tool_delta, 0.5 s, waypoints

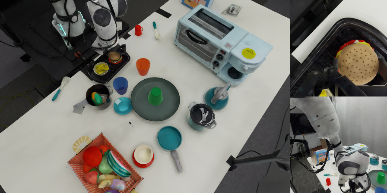R -166 830 686, -1 97 26, 100 0 6, 68. Camera 880, 1 89 45, 100 -1 0

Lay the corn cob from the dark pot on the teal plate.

R504499460500499499517
